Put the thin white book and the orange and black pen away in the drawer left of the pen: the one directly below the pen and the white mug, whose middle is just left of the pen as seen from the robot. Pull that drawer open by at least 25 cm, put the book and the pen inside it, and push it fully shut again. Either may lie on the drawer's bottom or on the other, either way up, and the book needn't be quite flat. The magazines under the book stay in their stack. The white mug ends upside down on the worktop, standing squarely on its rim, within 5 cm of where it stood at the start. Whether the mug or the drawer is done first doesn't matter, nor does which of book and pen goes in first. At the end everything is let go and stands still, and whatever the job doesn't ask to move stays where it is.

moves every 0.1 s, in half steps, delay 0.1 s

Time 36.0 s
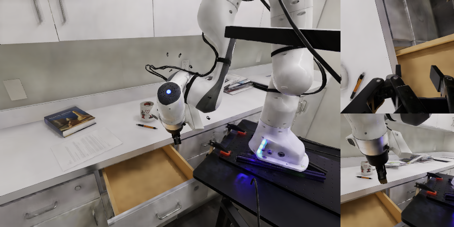C528 R508617420510582557517555418048e569469412

R504484562510510511500
R503486568512512510500
R503486583514512510500
R503488566509510509500
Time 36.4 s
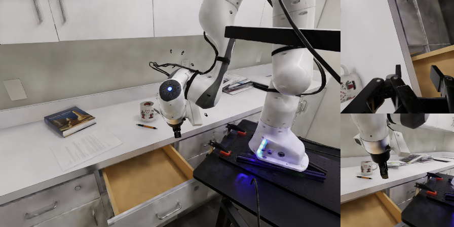C528 R509617431511579560513559420048e570469413

R503488570511512508500
R502488575512512510500
R501486585514514510500
R501488567511512508500
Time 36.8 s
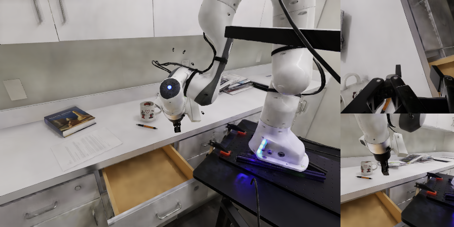C528 R510616443513576563508563422048e571469416

R501488569513512508500
R498488575515514508500
R498490587517514507500
R495490572513512506500
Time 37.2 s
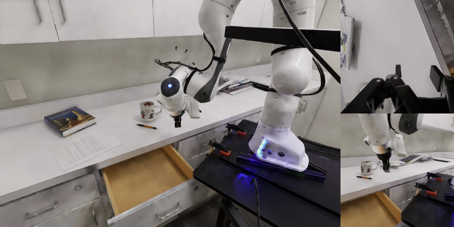C528 R512615452514574566504566425048e571469418

R494494574513514506500
R493496580515514506500
R492498590517516507500
R491502572513514506500
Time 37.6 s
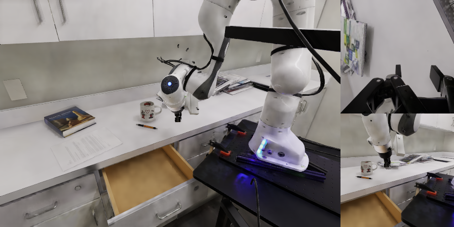C528 R514613466517570569499570429048e571470421

R492504574513514506500
R491502580515514506500
R493502592517516505500
R490502575515514506500
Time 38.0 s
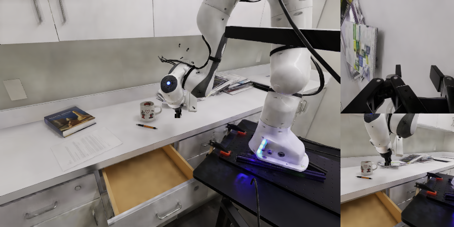C528 R515613477520567572495574432048e570471424

R490504577515514506500
R491504582517514505500
R491504595517514505500
R490504575515512504500
